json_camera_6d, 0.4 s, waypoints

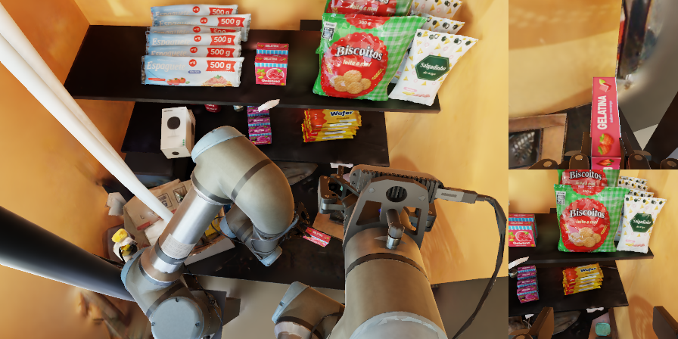R 184 8 464, 27 -49 83, 96 14 -23, 88. L 202 227 1075, 74 52 42, -40 85 -34, 25. Camera 1462, -5 -40 -92
{"right": {"position": [0.184, 0.008, 0.464], "rotation": [0.002, -0.862, -0.507, 0.963, 0.139, -0.233], "gripper": 0.088}, "left": {"position": [0.202, 0.227, 1.075], "rotation": [0.537, -0.086, -0.839, -0.404, 0.847, -0.345], "gripper": 0.025}}

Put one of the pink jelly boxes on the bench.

{"right": {"position": [0.184, 0.008, 0.464], "rotation": [0.002, -0.862, -0.507, 0.963, 0.139, -0.233], "gripper": 0.088}, "left": {"position": [0.241, 0.333, 1.180], "rotation": [0.504, -0.025, -0.863, -0.506, 0.801, -0.319], "gripper": 0.024}}
